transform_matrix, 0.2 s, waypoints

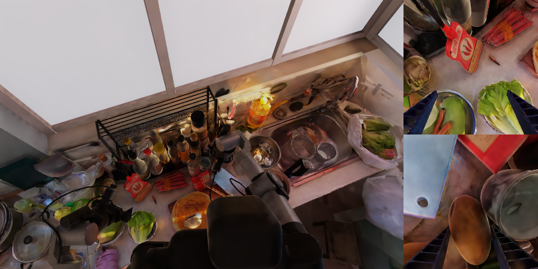R 482 -28 24, -3 22 -98, 39 90 19, 57. L 237 417 202, 51 -20 -84, -40 -92 -2, 103. Camera 40 55 1202, 46 -1 -89, -5 -100 -2
right matrix: -0.920 0.391 -0.034 0.482 0.376 0.901 0.216 -0.028 0.115 0.186 -0.976 0.024; gripper: 0.057
left matrix: 0.762 -0.400 0.509 0.237 -0.347 -0.916 -0.201 0.417 0.547 -0.024 -0.837 0.202; gripper: 0.103

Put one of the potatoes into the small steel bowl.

right matrix: -0.920 0.390 -0.035 0.482 0.375 0.902 0.214 -0.028 0.115 0.183 -0.976 0.023; gripper: 0.058
